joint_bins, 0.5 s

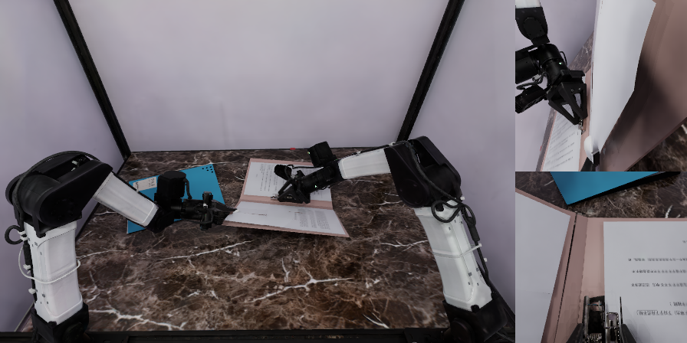R joints 28 134 92 -11 -43 -42, 443 -64 27, 10 80 -59, 99 -13 -1, 28. L joints -27 111 46 43 52 73, 324 85 83, 13 -96 -26, -64 12 -76, 9. Camera -185 2 657, 77 1 -64, 0 -100 -2

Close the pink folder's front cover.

128 128 127 131 127 130 42 128 128 129 126 127 128 0
